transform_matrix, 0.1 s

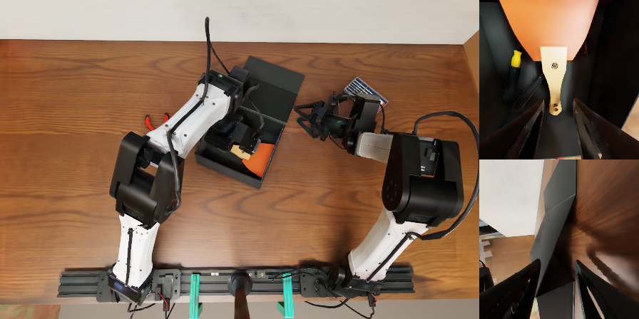R 460 -183 50, 53 74 -42, -18 -38 -91, 46. L 365 36 59, -9 -4 -99, -90 43 7, 40. Camera 64 27 790, 33 -4 -94, -2 -100 3
right matrix: 0.830 -0.183 0.526 0.460 -0.554 -0.381 0.741 -0.183 0.064 -0.906 -0.418 0.050; gripper: 0.046
left matrix: -0.426 -0.900 -0.094 0.365 -0.901 0.432 -0.044 0.036 0.080 0.066 -0.995 0.059; gripper: 0.040

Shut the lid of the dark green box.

right matrix: 0.830 -0.176 0.530 0.462 -0.553 -0.384 0.739 -0.183 0.074 -0.906 -0.416 0.052; gripper: 0.047
left matrix: -0.328 -0.944 -0.041 0.370 -0.938 0.331 -0.106 0.051 0.114 0.004 -0.993 0.116
